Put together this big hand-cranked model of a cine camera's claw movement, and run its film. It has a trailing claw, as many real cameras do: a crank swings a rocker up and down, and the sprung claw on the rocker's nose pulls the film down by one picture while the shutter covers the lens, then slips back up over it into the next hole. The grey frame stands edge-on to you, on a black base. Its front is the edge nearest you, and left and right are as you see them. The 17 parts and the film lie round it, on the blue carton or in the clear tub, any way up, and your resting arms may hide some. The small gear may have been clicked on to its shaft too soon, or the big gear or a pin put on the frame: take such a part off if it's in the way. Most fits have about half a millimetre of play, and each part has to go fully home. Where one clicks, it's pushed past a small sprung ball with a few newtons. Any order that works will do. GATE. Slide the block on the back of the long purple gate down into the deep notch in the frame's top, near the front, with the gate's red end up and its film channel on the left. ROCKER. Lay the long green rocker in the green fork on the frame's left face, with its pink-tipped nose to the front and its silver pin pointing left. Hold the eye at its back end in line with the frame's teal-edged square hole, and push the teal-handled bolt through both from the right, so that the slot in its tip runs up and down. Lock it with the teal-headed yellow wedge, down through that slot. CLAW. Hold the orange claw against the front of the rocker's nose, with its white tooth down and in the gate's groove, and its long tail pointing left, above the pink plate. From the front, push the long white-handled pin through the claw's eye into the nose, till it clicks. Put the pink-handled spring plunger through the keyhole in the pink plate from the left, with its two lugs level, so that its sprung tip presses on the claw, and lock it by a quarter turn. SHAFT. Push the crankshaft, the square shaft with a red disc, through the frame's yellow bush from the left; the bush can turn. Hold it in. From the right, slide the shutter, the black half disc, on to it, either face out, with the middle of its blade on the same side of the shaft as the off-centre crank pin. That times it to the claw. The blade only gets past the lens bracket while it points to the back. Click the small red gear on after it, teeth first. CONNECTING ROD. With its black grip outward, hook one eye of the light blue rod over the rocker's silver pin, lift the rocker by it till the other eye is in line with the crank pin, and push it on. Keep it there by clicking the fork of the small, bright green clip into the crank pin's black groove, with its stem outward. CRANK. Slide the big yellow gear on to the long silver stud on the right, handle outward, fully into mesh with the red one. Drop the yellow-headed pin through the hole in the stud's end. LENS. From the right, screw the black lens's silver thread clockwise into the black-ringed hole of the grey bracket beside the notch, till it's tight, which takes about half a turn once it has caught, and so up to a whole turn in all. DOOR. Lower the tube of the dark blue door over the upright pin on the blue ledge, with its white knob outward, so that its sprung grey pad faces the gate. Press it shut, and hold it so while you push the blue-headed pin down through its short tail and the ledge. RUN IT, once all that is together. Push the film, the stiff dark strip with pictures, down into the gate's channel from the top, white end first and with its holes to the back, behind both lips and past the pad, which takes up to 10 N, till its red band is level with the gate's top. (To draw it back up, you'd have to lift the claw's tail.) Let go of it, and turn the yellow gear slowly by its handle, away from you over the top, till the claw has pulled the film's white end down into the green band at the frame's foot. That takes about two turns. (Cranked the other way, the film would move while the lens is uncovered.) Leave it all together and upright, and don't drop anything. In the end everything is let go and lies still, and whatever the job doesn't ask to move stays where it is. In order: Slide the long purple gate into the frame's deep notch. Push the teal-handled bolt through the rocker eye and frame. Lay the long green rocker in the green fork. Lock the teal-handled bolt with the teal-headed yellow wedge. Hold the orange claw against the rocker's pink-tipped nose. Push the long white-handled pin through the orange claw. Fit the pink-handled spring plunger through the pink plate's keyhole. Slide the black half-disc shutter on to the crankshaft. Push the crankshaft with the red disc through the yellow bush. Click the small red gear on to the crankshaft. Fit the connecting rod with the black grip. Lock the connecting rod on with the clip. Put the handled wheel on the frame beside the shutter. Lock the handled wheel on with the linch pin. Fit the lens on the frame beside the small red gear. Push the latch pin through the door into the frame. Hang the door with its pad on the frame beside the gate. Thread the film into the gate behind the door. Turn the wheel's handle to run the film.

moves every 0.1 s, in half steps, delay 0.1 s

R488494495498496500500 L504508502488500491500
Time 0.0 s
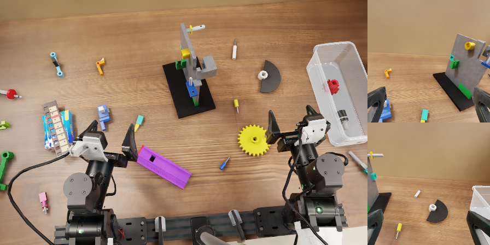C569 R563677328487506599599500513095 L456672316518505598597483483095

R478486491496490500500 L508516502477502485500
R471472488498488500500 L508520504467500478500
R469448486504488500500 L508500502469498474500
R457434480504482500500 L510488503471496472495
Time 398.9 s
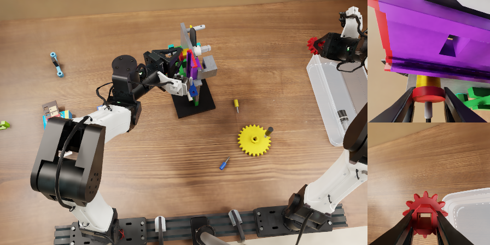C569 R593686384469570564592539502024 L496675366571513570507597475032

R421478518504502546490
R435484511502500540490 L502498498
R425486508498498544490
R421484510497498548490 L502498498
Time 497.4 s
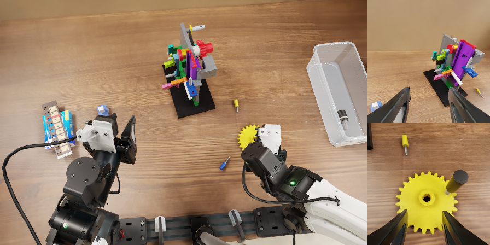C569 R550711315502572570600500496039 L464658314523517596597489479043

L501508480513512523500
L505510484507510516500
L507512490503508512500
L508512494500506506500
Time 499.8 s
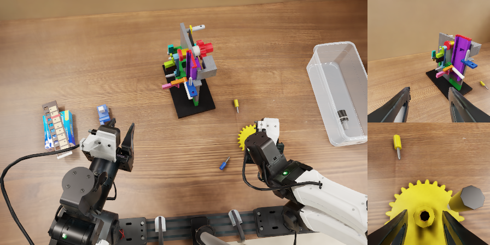C569 R551717322503572569600502494039 L464660312526514595596499473043

R498510502496494498500
R496506500
R494502500
R496500500
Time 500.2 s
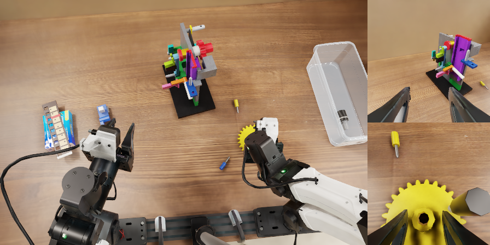C569 R551718322503573568600501494039 L464660312526514595596499473043

R496500500
R496500500
R496500500
hold
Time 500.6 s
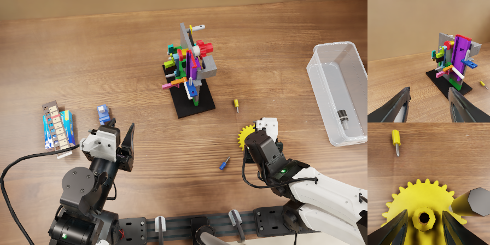C569 R551718322502573568600501496039 L464660312526514595596499473043

hold
hold
R500498502502500500461
R500498502502502500461
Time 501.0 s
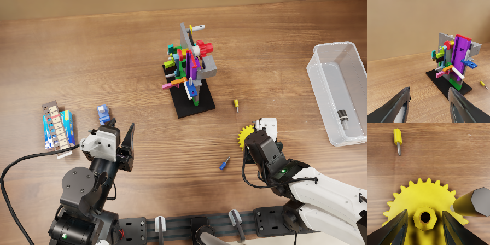C569 R550718322501573568600501497025 L464660312526514595596499473043

R502498500500502500476
R502498500500502500476
R500498502502502500476
hold
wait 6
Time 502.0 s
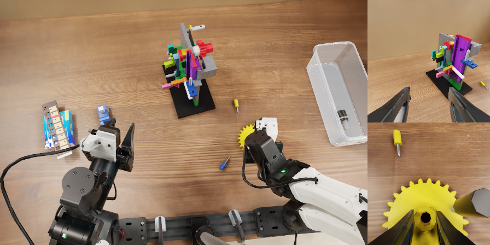C569 R551718322502573568600501496025 L464660312526514595596499473044

hold
hold
hold
R498482500
R496466498500498500490
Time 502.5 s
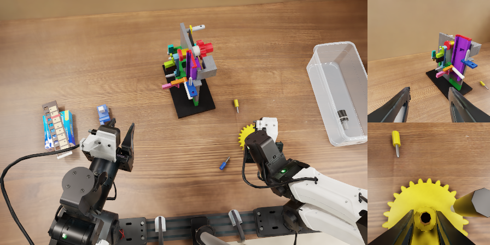C569 R551718322503573568600500495025 L464660312526514595596499473044

R491436512500500506490
R482408531501502516490
R469402556498506532490
R463416566494506544490
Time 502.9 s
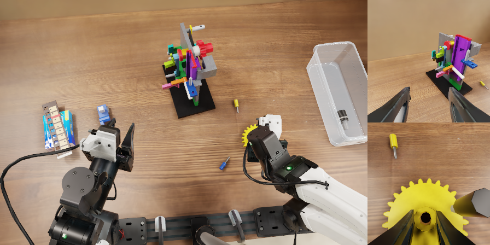C569 R552709323504576565600502492025 L464660312526514595596499473044

R459434566485506549490
R455444562481502551490
R451450564477502553490
R448446569479502555490
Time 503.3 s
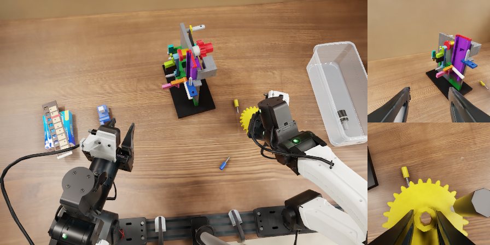C569 R550702334493581558596521482025 L464660312526514595596499473044

R448448571479504555490
R448446569479504555490
R450444572479504555490
R450442572479504557490
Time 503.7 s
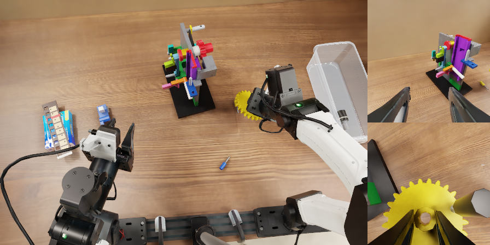C569 R545696346479585548588539471025 L464660312526514595596499473044

R452442572479504557490
R452442570479506557490
R452440570479506555490
R454438570479506555490
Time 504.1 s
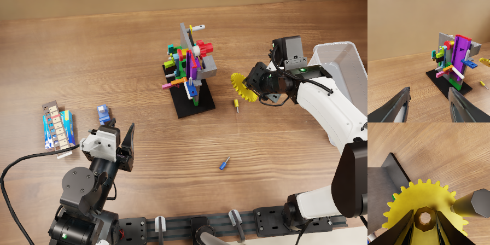C569 R541691357462584539575553459025 L464660312526514595596499473044

R452438572479506557490
R452438574479506557490
R448440573479506559490
R444440573481506559490
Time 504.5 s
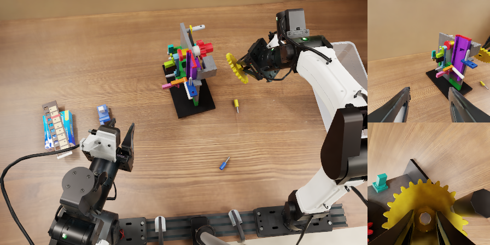C569 R536685370447578533558562448025 L464660312526514595596499473044

R455450548488502547490
R456452546486502545490
R453448556483502549490
R461452548488500541490
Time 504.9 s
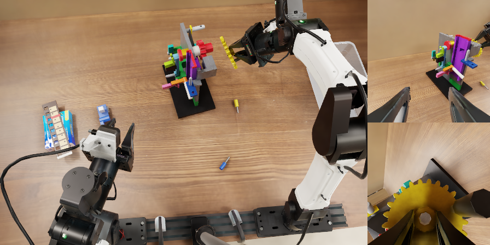C569 R531681381434568531543568441025 L464660312526514595596499473044

R464456540486500541490
R468454538488500539490
R468452542488500539490
R474458531490500534490
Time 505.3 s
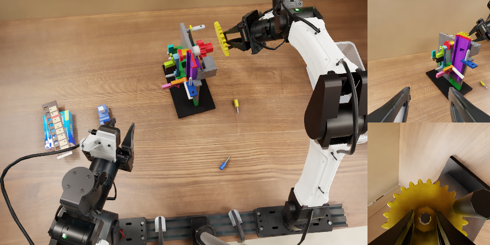C569 R526679388426561529531569434025 L464660312526514595596499473044

R473460521492498530490
R471462515497496526490
R469462512499494522490
R470466508499494520490
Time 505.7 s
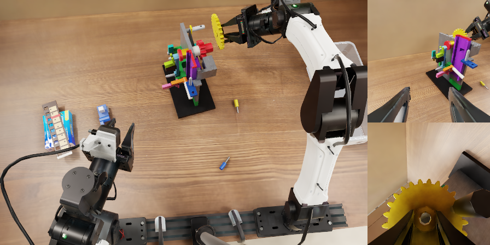C569 R524677392422555529523568431025 L464660312526514595596499473044

R470468506499494518490
R466468504499492518490
R464468504499492518490
R468470502501490516490
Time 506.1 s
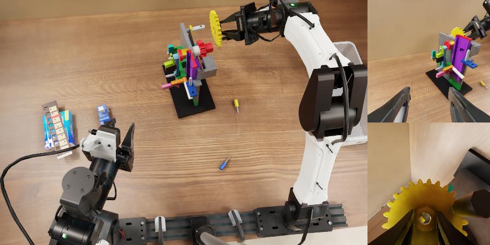C569 R522676393420553529519568429025 L464660312526514595596499473044

R474472501501490514490
R478472499503490512490
R480472497503490512490
R480474497503490512490
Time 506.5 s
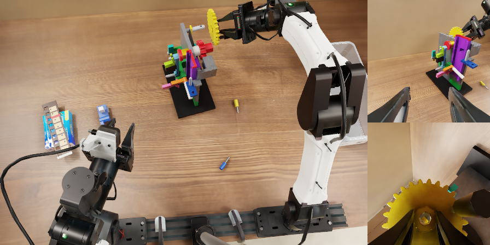C569 R522676394420552529518568429025 L464660312526514595596499473044

R480474497503490512490
R484478495503492510490
R490484495502494506490
R494492498
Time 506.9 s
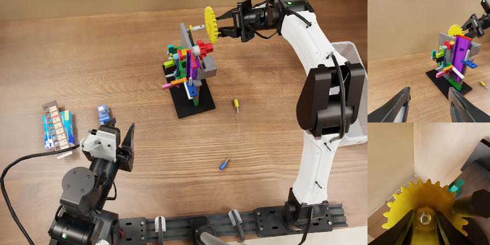C569 R519673394416548527518570430025 L464660312526514595596499473044

R498496500
hold
R500506498
R502504498
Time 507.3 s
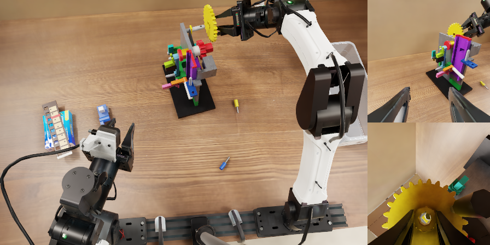C569 R519672394416547526518570431025 L464660312526514595596499473044

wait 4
R498502500
R496504500502498500490
R496504500
R496504500
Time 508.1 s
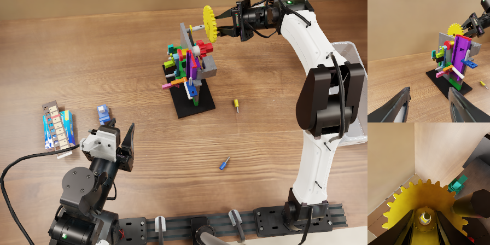C569 R519673393416547526518570430025 L464660312526514595596499473044

R496504500
R496504500
R496504500
R496504500
R498504500
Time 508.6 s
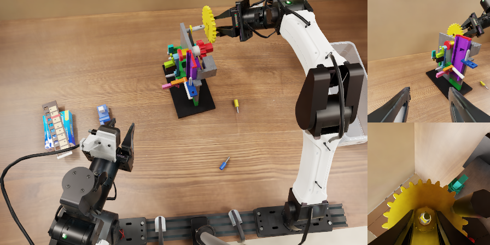C569 R518672393416547526518570431025 L464660312526514595596499473044

R498506498
R498506498
R498506498
R498508496
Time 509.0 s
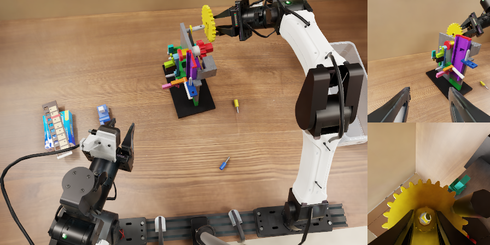C569 R518672394415547526518571432025 L464660312526514595596499473044

R500506498
R500506498
hold
hold
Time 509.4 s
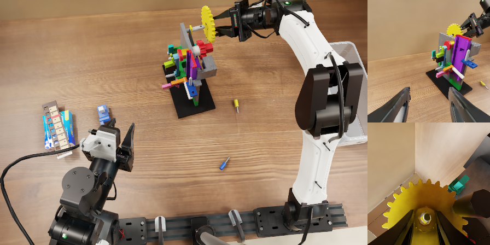C569 R518673393415547525518570431025 L464660312526514595596499473044

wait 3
R500502500
R500504500
hold
hold
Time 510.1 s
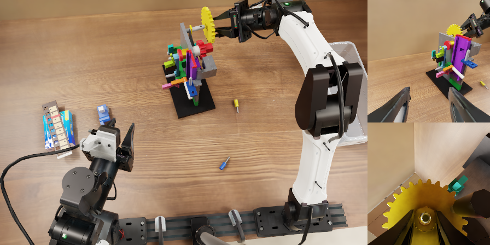C569 R518674393415547525518570431025 L464660312526514595596499473044

hold
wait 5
R498498500500500498508
R496496500
R494496500
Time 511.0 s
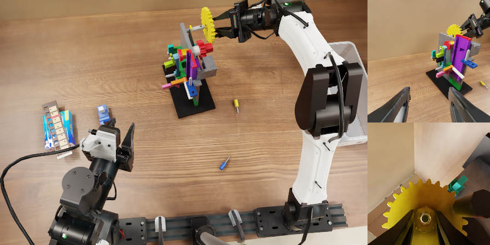C569 R517674393415547525518570431026 L464660312526514595596499473044

R496496500
R498496500
R498496502
R498494500
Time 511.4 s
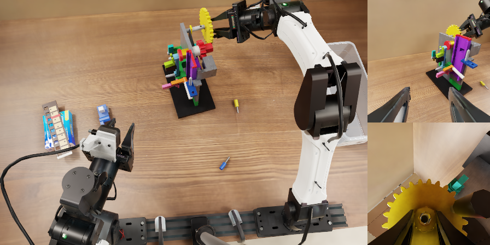C569 R516674393416547525519570431026 L464660312526514595596499473044

R496494500
R494494500
R490494497502500500500
R486494495
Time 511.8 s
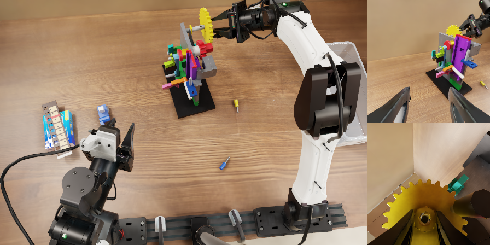C569 R516674393416547525518570431026 L464660312526514595596499473044

R480496491
R500500500
R500500500500500500500
hold
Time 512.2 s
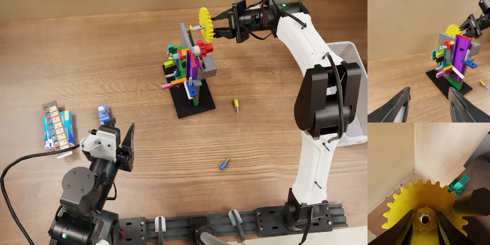C569 R516674393415547525518570431026 L464660312526514595596499473044

hold
R502498498
R506498496
R506498498
R506498498
R502496496
R498492494502498498500
R496494494
R494492494
R492492494
R490492491
R486492491
R485492489
R481492489
R477494487
R473492487
R469492484
R465492484
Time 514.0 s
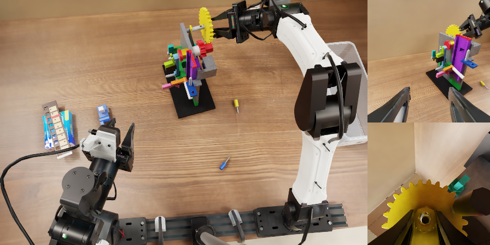C569 R516674393415546526517570430026 L464660312526514595596499473044

R463492484
R461492482502494498500
R461492482502494498500
R459492482504494498500
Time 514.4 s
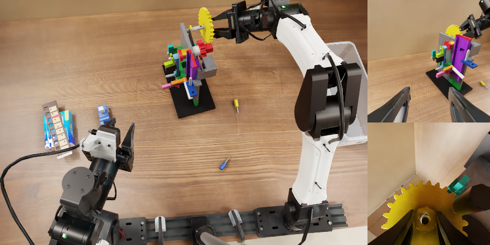C569 R516674393416547527516570430026 L464660312526514595596499473044

R459490480502494498500
R461490480502494498500
R463488480502494500500
R463488478502492500500
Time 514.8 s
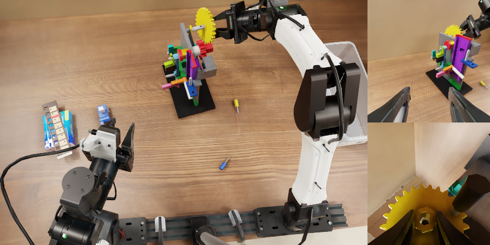C569 R515675394416547528516570430026 L464660312526514595596499473044

R463488478500492500500
R463486478500492500500
R463486476502492500500
R463484476502492500500
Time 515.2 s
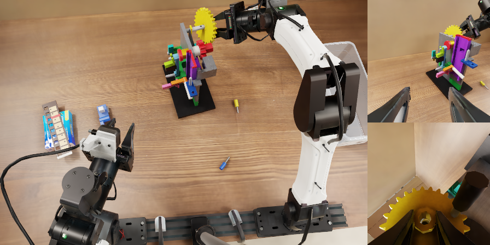C569 R515675394417548528516570430026 L464660312526514595596499473044

R463484476502490500500
R463484476502490502500
R463484478504490502500
R463484478504490502500
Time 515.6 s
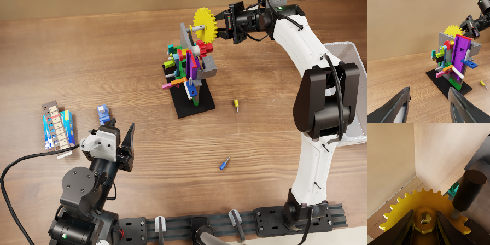C569 R515675394417548528517570430026 L464660312526514595596499473044

R463484476504490502500
R463486474504490502500
R461486474504490502500
R461486474502490502500
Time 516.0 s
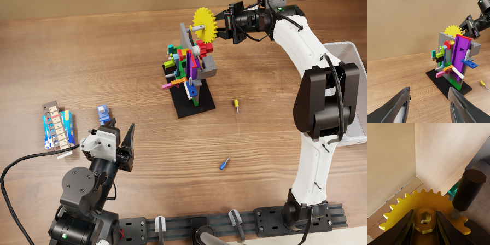C569 R515675394417548529516571431026 L464660312526514595596499473044

R461486472500490502500
R461484472500490502500
R459484472498490502500
R459482472498490502500
R459482474496490502500
R455482474498490502500
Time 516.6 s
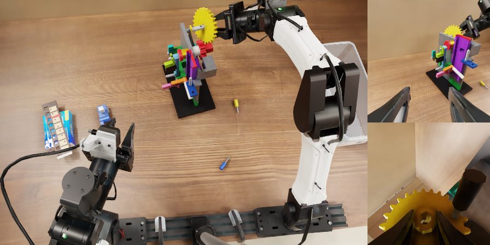C569 R515675394417548529516570431026 L464660312526514595596499473044

R453482474502488502500
R453484472502488502500
R453484472502488502500
R453484472502488502500
R453484472502488502500
R453484472502488502500
R453484472502488502500
R453484472502488502500
R453484472502488502500
R463486476502490502490
R473488481502492502490
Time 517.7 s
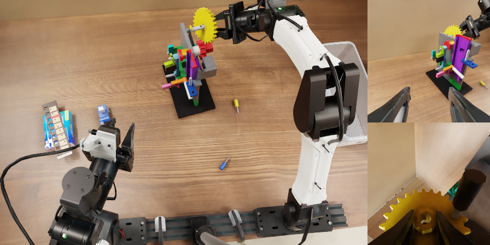C569 R515675394417548529516570430025 L464660312526514595596499473044

R477488483500494500490
R483490485
R487490487502496500490
R491490489
R496492492500498500490
R500492494
R500492494
R498492494
R498492494
R498492494
R498492494
R498492494
R498492494
R498490496
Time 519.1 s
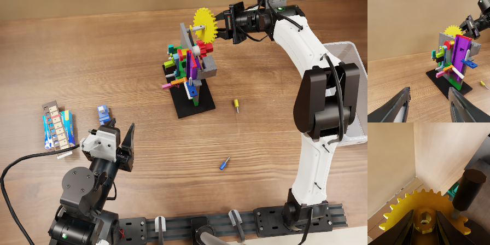C569 R515675394417548529516569430025 L464660312526514595596499473044

R498492496
R498490498
R500490500502500500508
R502492504
R502492504
R502492504
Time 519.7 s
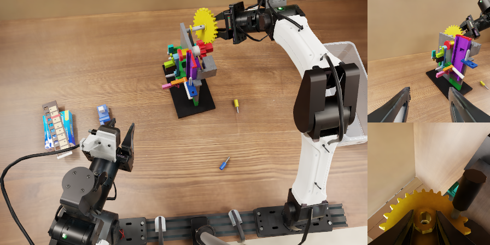C569 R515675393417549529517569430025 L464660312526514595596499473044

R502488500502498500500
R504484498504496502500
R504478496506492504500
R504476494506492504500
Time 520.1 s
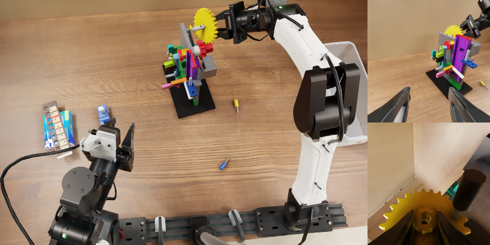C569 R515675393418550529518570430025 L464660312526514595596499473044

R498478492506490506500
R500500500500500500500
R500500500500500500500
hold
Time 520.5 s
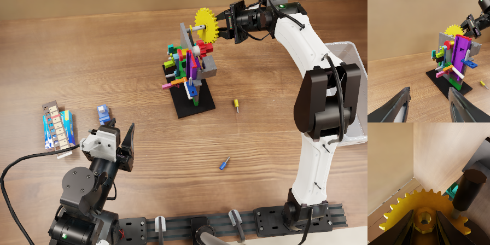C569 R516675393419550529519570432025 L464660312526514595596499473044

hold
R500498502
R502498506
R502498506
R500498506
R504496504500498506500
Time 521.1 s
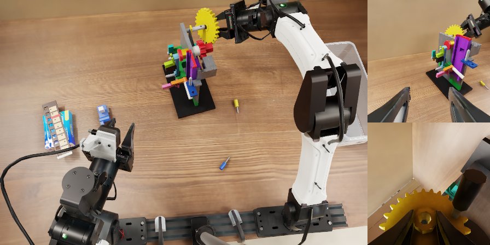C569 R516675393419552529520569431025 L464660312526514595596499473044

R508492502499496510500
R512488501499494512500
R510488501499494512500
R498486500499492512500
R492490504502494508500
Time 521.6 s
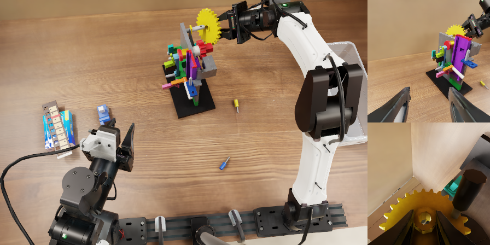C569 R517674392418550526519568430025 L464660312526514595596499473044

R492492506502496506500
R492494506502496506500
R492494506502496506500
R490492503502496506500
R488492503502496506500
R488492505502496506500
R486492505502496506500
R486492505504496506500
R484494505504494506500
R484494503504494506500
R482496503506494508500
R480496501506494508500
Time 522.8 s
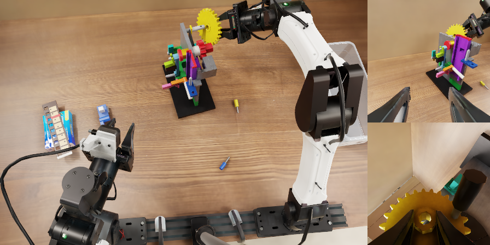C569 R517674392417550526519569430025 L464660312526514595596499473044

R480496497504494508500
R480500491500494506500
R480500491498494506500
R478498491498494506500
R476498493496494506500
R476498493498494506500
R476500493498494506500
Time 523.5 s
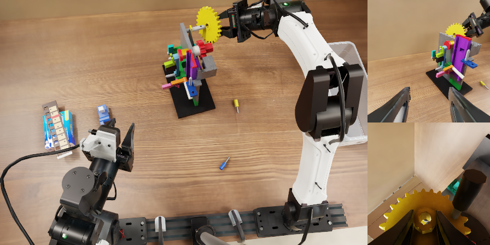C569 R517673393417549527519570431026 L464660312526514595596499473044

R476500493498494506500
R476500493498494506500
R476500493498494506500
R476500493498494506500
R476500493498494506500
R478500493498494506500
R500500500500500500500
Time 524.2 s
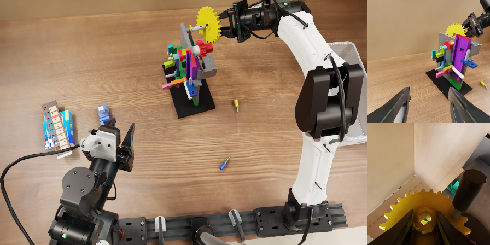C569 R517673393417549527519570431026 L464660312526514595596499473044

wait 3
R506500500500500500490
R514500503
R512500503
R512500503
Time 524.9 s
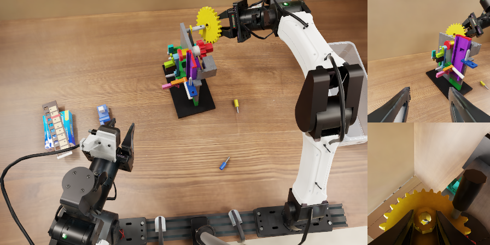C569 R517673393417549527519569431025 L464660312526514595596499473044

R522500507500504496490
R529500512501508490490
R533498514501512488490
R531498520503518478490
